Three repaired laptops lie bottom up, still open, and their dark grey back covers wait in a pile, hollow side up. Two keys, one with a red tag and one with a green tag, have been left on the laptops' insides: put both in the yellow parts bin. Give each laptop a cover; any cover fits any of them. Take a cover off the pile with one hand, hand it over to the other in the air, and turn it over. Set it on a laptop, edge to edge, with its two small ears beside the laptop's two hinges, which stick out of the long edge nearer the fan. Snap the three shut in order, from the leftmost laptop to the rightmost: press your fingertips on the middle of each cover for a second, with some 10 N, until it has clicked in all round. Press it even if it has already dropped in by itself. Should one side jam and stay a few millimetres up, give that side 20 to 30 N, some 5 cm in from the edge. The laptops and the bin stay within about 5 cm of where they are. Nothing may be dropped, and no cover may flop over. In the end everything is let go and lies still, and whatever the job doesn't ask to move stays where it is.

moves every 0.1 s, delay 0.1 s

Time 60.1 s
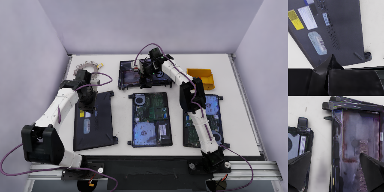C558 R483721415423564502490484598094 L426708357502597524599501488000

L500493501
L500494502
L500495502
L500497502
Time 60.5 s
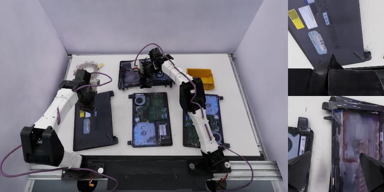C558 R483721415423564502490484598094 L426706356503597525599501488000

L500498502
L501498502
L501498502
L501499502
hold
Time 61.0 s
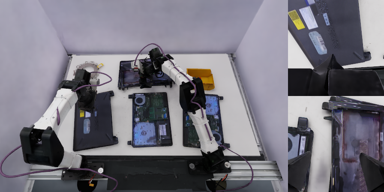C558 R483721415423564502490484598094 L426706357503596526599501488000

hold
hold
R500504500499500500460
R501507500498500499460
R501511500497499499460
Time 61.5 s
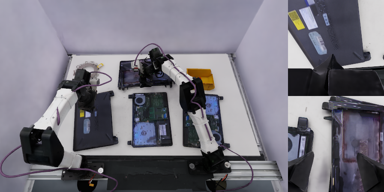C558 R483721415423564502490484598056 L426706357503596526599500488000

R501516500495499499472
R501521501494499499477
R501527501493499499489
R502530498492499499500
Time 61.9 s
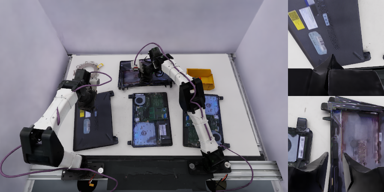C558 R483721416423564502490485598029 L426706357503596526599500488000

R502528497492499499500
R502523498493499500500
R501519500494499501500
R501519500494499501500
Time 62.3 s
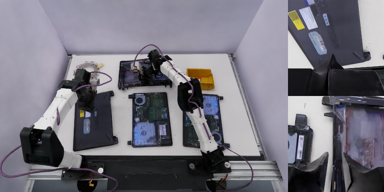C558 R483727415424566499489489599029 L426706357503596526599500488000

R501520498493499501500
R501519497493499501500
R501516497494499501500
R501513497495499502500
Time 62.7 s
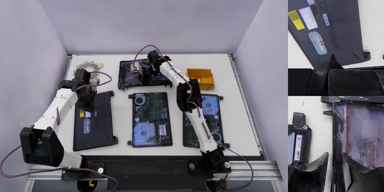C558 R483729415425566498489491599029 L426706357503596526599500488000

R501510498495499502500
R501510498495499502500
R500510498495499502500
R500510496496499502500
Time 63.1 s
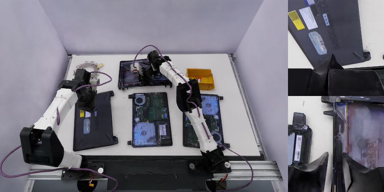C558 R482730415424565497489492599029 L426706357503596526599500488000

R501508496497499501500
R502503498
R502503499
R502503499
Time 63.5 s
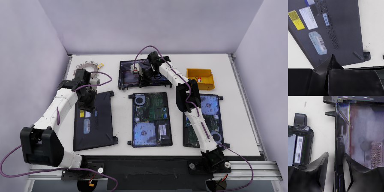C558 R482731414423564495488494599029 L426706357503597526599500488000

R502503499
R501503499
R501503499
R501503499
R501502499
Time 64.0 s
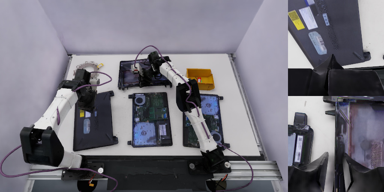C558 R482731414424564494488495599029 L426706357503597526599500488000

hold
hold
hold
R500502501500500500484
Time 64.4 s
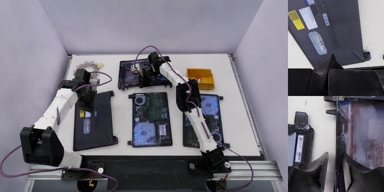C558 R482732414424564494488495599029 L426706357503597526599500488000

R500503501500500500484
R500503500500500499489
R500504499
R500504499
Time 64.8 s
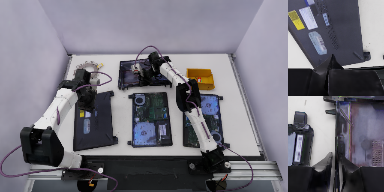C558 R483731414423564494488495599014 L426706357503597526599500488000

R500504500
R500504500
R500504500
R500504500
R500503500
R501503500
R501503500
R501503501
R501503500
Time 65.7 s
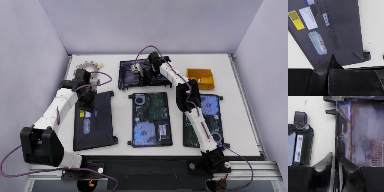C558 R483731414423564494488495599014 L426706357503597526599500488000

R501503500
R501503501500501500486
R501503501500501500486
R501503500500501499493
